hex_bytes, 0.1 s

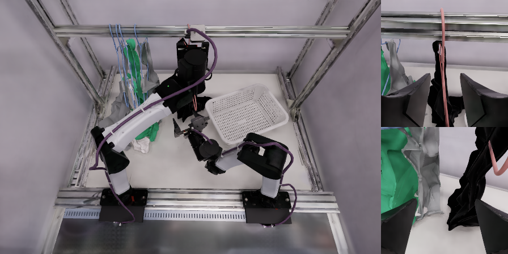R -35 734 471, -40 -28 87, 91 -1 42, 88. L -5 495 580, -7 2 100, 100 2 7, 45. Camera 957, -1 87 50, 100 1 0

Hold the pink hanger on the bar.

80080080080080080000079B80D85E82F7FF7FC8C2
